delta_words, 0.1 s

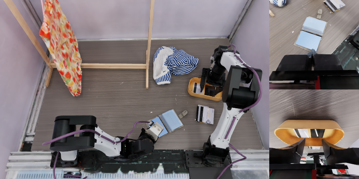R 364 922 514, -1 100 0, 97 1 -26, 66. L 68 935 279, 61 47 64, 73 0 -69, 0. Camera 960, -2 87 50, 100 3 0

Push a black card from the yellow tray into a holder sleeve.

R right 13 up 9 near 5 tipaway 0 open 1 L right 0
